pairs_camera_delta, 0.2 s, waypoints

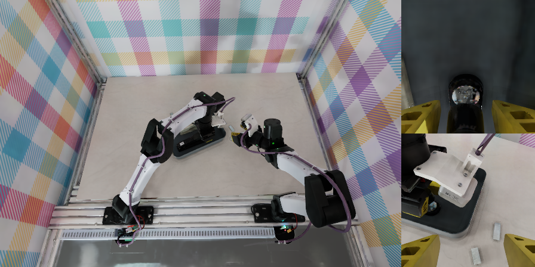R 163 -14 961, -63 -34 70, 72 -60 35, 54. L 18 4 1047, 0 51 86, 43 78 -46, 44. Camera 951, -1 -50 -87

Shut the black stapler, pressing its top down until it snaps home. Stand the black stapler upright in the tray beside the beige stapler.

R: position x=+0 y=+0 z=-1 rotation rx=+0.2 ry=+0.0 rz=-0.1 grip=+1 | L: position x=+0 y=-2 z=-3 rotation rx=+0.0 ry=+0.1 rz=+0.2 grip=+1
